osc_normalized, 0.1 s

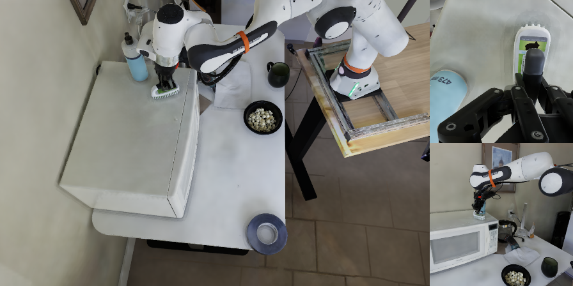R 807 17 367, 18 -11 -98, -23 96 -15, 19. Camera 782 720 1275, -10 -43 -90, -97 23 0

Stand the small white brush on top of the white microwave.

[0.000, 0.000, 0.000, 0.000, 0.000, 0.000, 0.99]
